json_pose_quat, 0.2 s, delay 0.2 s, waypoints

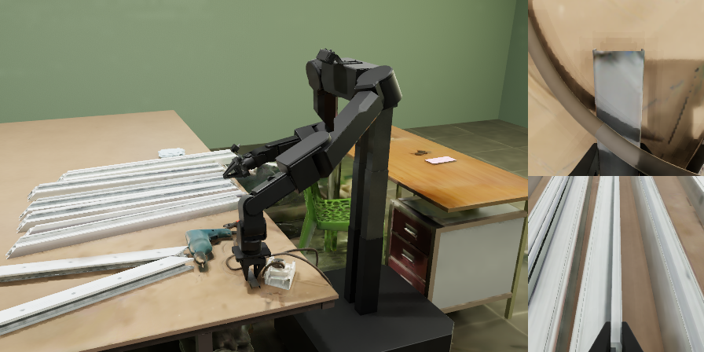R 377 -351 51, 92 4 -40, 5 -100 0, 7. L 518 397 13, 0 -9 -100, -100 5 0, 25. Camera 947 1683 820, -32 -88 -34, -94 34 0
{"right": {"position": [0.377, -0.351, 0.051], "rotation": [0.014, -0.836, -0.019, -0.548], "gripper": 0.007}, "left": {"position": [0.518, 0.397, 0.013], "rotation": [0.031, 0.689, -0.723, 0.031], "gripper": 0.025}}

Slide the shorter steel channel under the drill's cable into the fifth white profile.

{"right": {"position": [0.375, -0.353, 0.049], "rotation": [0.013, -0.840, -0.019, -0.542], "gripper": 0.000}, "left": {"rotation": [0.034, 0.691, -0.722, 0.030], "gripper": 0.000}}
